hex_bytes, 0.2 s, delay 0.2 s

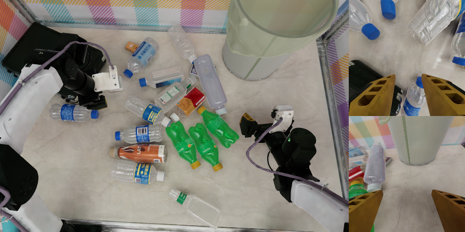R 276 680 218, -16 43 89, 99 11 13, 93. L -233 669 281, 19 98 10, 24 5 -97, 48. Camera 753, 0 95 30, 100 0 0

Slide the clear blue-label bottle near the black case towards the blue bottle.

8008008008008008000007C886F7E97E47E389B6C8
